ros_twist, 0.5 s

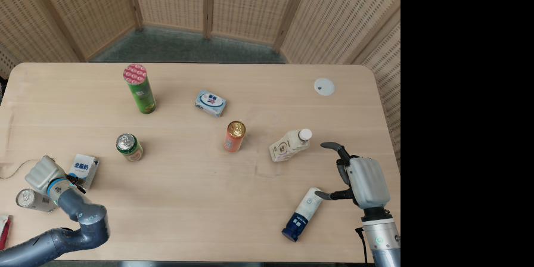R 391 -335 254, 32 76 -56, 91 -7 41, 104, tips -23 66 135, -33 160 136, -38 86 86, -50 82 73, -63 83 57. L 403 354 91, 32 -15 -93, 47 88 2, 102, tips -1 65 139, 6 160 139, 18 81 83, 34 79 73, 50 86 61. Camera 216 -49 910, 37 1 -93, 3 -100 0

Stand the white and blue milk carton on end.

right_twist: {linear: {x: 0.000, y: 0.000, z: 0.000}, angular: {x: 0.00, y: 0.00, z: 0.00}}
right_gripper: {position: 0.103}
right_thumb: {thumb_x: 0.000, thumb_y: 0.000, thumb_z: 0.000}
right_index: {index_x: 0.000, index_y: 0.000, index_z: 0.000}
right_middle: {middle_x: 0.000, middle_y: 0.000, middle_z: 0.000}
right_ring: {ring_x: 0.000, ring_y: 0.000, ring_z: 0.000}
right_little: {little_x: 0.000, little_y: 0.000, little_z: 0.000}
left_twist: {linear: {x: 0.015, y: -0.005, z: -0.041}, angular: {x: 0.00, y: 0.02, z: 0.03}}
left_gripper: {position: 0.102}
left_thumb: {thumb_x: 0.000, thumb_y: 0.000, thumb_z: 0.000}
left_index: {index_x: 0.000, index_y: 0.000, index_z: 0.000}
left_middle: {middle_x: 0.000, middle_y: 0.000, middle_z: 0.000}
left_ring: {ring_x: 0.000, ring_y: 0.000, ring_z: 0.000}
left_little: {little_x: 0.000, little_y: 0.000, little_z: 0.000}
